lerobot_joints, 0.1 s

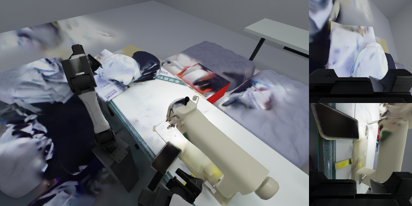R joints 101 116 83 -74 53 25, 72 -71 289, 82 -3 -57, 56 -8 82, 72. L joints 61 113 89 -20 16 -33, 308 784 314, 58 47 -66, 81 -21 55, 54. Camera -118 -3 922, 53 38 -76, 60 -80 1
{"right_j1.pos": 100.6, "right_j2.pos": 116.2, "right_j3.pos": 82.7, "right_j4.pos": -74.5, "right_j5.pos": 53.5, "right_j6.pos": 25.3, "right_grip.pos": 98, "left_j1.pos": 61.2, "left_j2.pos": 113.0, "left_j3.pos": 89.2, "left_j4.pos": -19.8, "left_j5.pos": 16.4, "left_j6.pos": -32.7, "left_grip.pos": 72}

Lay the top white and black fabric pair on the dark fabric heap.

{"right_j1.pos": 100.6, "right_j2.pos": 116.2, "right_j3.pos": 82.7, "right_j4.pos": -74.5, "right_j5.pos": 53.5, "right_j6.pos": 25.3, "right_grip.pos": 100, "left_j1.pos": 61.3, "left_j2.pos": 121.4, "left_j3.pos": 103.0, "left_j4.pos": -28.9, "left_j5.pos": 17.8, "left_j6.pos": -24.2, "left_grip.pos": 77}
